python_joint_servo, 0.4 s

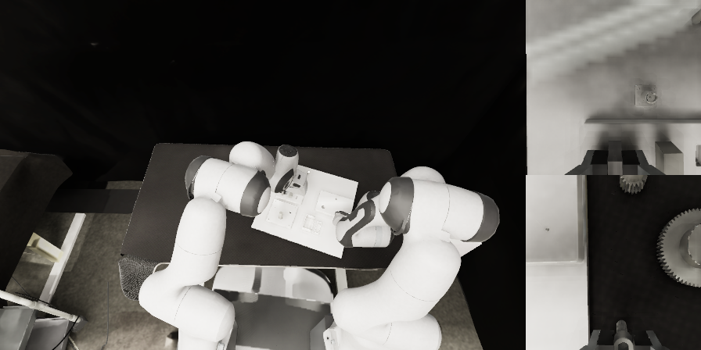R joints -14 18 3 -157 -14 175 66, 374 -295 31, 0 0 -100, -30 -95 0, 11. L joints -18 38 -6 -113 7 151 32, 552 3 32, 0 0 -100, -27 -96 0, 9. Camera -145 49 1152, 57 4 -82, 7 -100 1
right.servo_j([-0.238, 0.311, 0.054, -2.745, -0.241, 3.053, 1.147])
right.gripper.move(0.011)
left.servo_j([-0.317, 0.662, -0.100, -1.975, 0.121, 2.632, 0.561])
left.gripper.move(0.009)

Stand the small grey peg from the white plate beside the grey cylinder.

right.gripper.move(0.000)
left.servo_j([-0.315, 0.657, -0.102, -1.972, 0.120, 2.637, 0.563])
left.gripper.move(0.024)
